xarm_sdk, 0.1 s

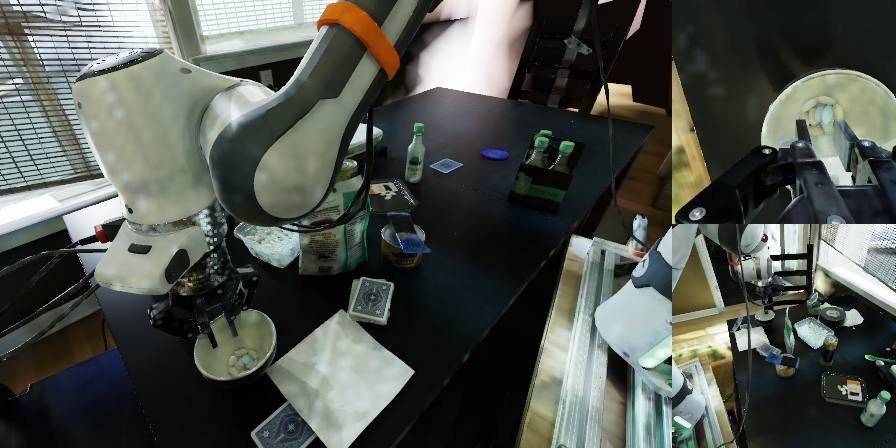R 490 363 83, 0 1 -100, -32 -95 -1, 24. Camera 185 486 467, 50 -64 -58, -80 -59 -3
arm.set_servo_cartesian([490.3, 362.6, 83.3, -179.6, 0.0, -18.4])
arm.set_gripper_position(235)

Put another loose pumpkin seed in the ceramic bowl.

arm.set_servo_cartesian([483.4, 354.3, 135.1, -180.2, 0.2, -17.8])
arm.set_gripper_position(628)
